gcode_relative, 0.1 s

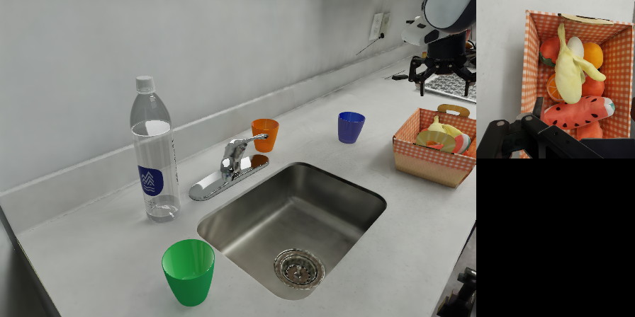R 402 -447 182, -17 -33 -93, -97 -9 21, 88. Camera 276 463 444, 57 -64 -51, -74 -67 0

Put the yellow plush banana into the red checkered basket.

M2
